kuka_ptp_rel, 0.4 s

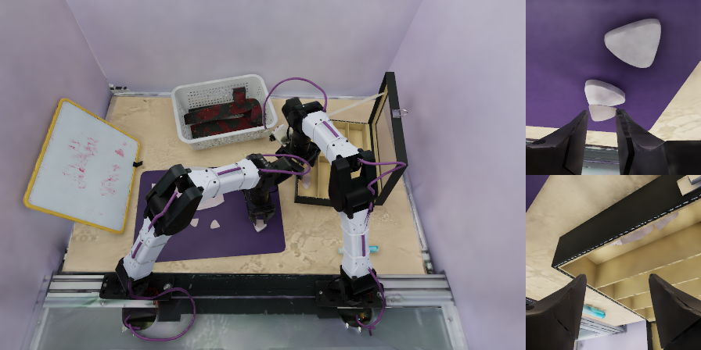R joints 22 126 110 -74 0 -31, 376 -178 89, -1 -1 -100, 79 -62 0, 61. L joints -53 126 98 -63 0 -70, 214 -39 39, -2 1 -100, 27 -96 -1, 26. Camera -158 -18 990, 49 -2 -87, 3 -100 4

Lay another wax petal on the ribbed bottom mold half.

R: PTP_REL {A1 0.14, A2 0.12, A3 0.29, A4 -0.17, A5 0.03, A6 -0.12}
R: GRIP(61.8)
L: PTP_REL {A1 -0.02, A2 0.02, A3 0.09, A4 -0.04, A5 0.01, A6 -0.11}
L: GRIP(19.0)
